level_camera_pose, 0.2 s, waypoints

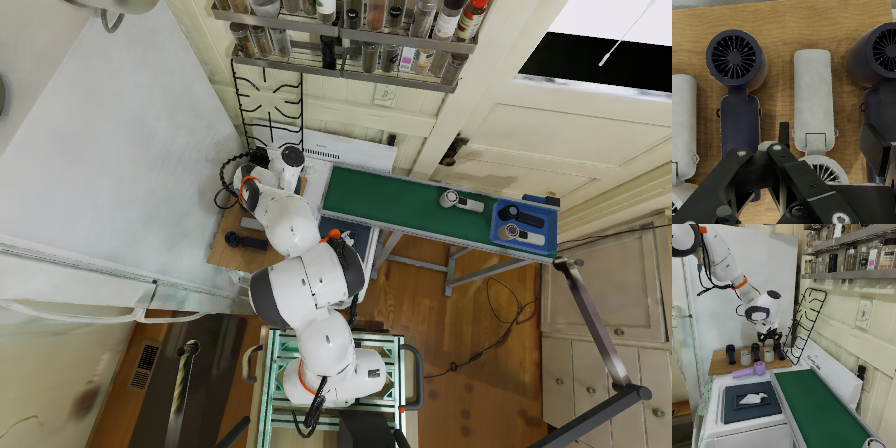R -278 1030 488, -43 89 15, 33 0 94, 55. Camera 1152, -1 95 31, 100 1 0
R431758372457589515533500594055

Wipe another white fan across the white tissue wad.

R427767374457589515533500594056
